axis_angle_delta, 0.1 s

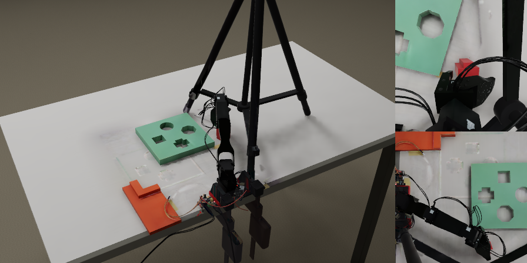R 188 -93 68, 25 -10 -96, 32 -93 18, 55. Camera -804 525 872, 71 -39 -59, -48 -88 0

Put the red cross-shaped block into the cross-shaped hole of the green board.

position: 0.1 -0.5 -0.1; rotation: 0.35 0.54 -0.77 1.5; gripper: 5.5
